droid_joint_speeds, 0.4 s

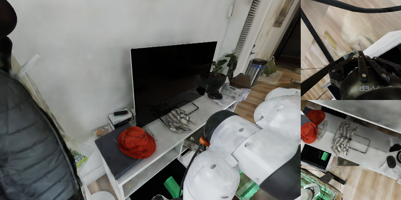R joints 85 77 -2 -98 39 152 82, 15 415 313, -31 -26 -91, 51 76 -39, 0. Camera -28 632 1222, 75 -41 -52, -47 -88 2

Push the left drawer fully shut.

[0.00, 0.09, 0.01, 0.10, 0.00, 0.01, 0.01, 1.00]
